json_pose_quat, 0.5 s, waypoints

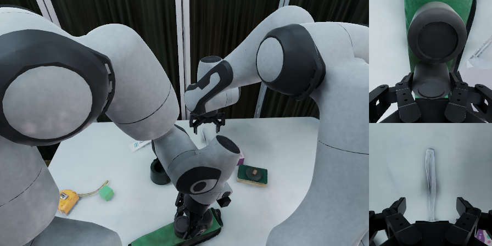R 569 -56 68, -1 1 -100, 8 -100 -2, 80. L 179 35 47, -21 37 -91, -89 -45 2, 54. Camera -152 0 781, 73 4 -68, 2 -100 -3
{"right": {"position": [0.569, -0.056, 0.068], "rotation": [0.008, -0.999, -0.041, 0.004], "gripper": 0.080}, "left": {"position": [0.179, 0.035, 0.047], "rotation": [0.104, -0.831, 0.513, 0.188], "gripper": 0.054}}

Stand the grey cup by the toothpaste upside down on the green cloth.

{"right": {"position": [0.570, -0.059, 0.071], "rotation": [0.002, -0.999, -0.044, 0.001]}, "left": {"position": [0.182, 0.035, 0.044], "rotation": [0.110, -0.835, 0.510, 0.175], "gripper": 0.014}}
